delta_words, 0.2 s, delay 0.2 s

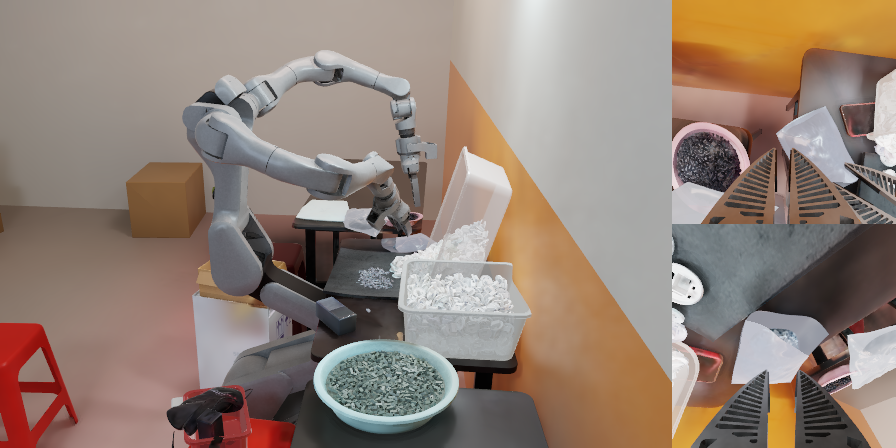R 232 757 2012, 33 74 59, -69 -23 68, 35. L 290 694 2129, 17 98 -8, -2 -8 -100, 17. Camera 819, 0 34 94, 100 0 0

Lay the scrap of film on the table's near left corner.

R left 1 up 5 near 14 tipnear 1 cw 2 tipleft 1 open 2 L right 0 tipaway 0 open 1
